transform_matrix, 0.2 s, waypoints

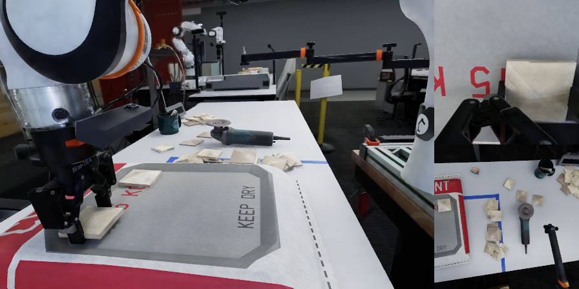R 585 205 80, -4 -2 -100, -6 100 -2, 68. Camera 307 488 310, 22 -92 -31, -97 -22 -6
matrix: -0.997 -0.063 -0.040 0.585 -0.062 0.998 -0.020 0.205 0.041 -0.017 -0.999 0.080; gripper: 0.068

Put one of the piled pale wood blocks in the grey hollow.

matrix: -0.997 -0.063 -0.040 0.583 -0.062 0.998 -0.019 0.204 0.041 -0.017 -0.999 0.081; gripper: 0.089
